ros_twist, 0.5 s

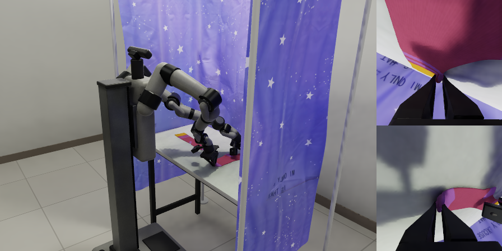R 313 -198 14, 32 -6 -95, 89 35 28, 10. L 587 -169 15, 60 -17 -78, -22 90 -37, 13. Camera -733 -1428 823, 55 76 -34, 81 -58 0

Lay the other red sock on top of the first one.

right_twist: {linear: {x: -0.031, y: -0.005, z: 0.018}, angular: {x: -0.01, y: 0.01, z: 0.20}}
right_gripper: {position: 0.000}
left_twist: {linear: {x: -0.044, y: 0.051, z: 0.024}, angular: {x: 0.00, y: 0.01, z: 0.21}}
left_gripper: {position: 0.000}
